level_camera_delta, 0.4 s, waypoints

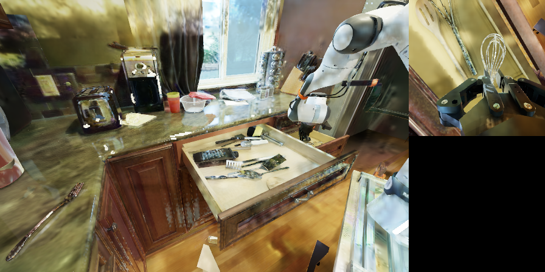R 629 546 868, 8 99 14, -17 15 -97, 19. Camera 336, -1 48 88, 100 3 0

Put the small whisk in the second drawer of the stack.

R509573520493493516482
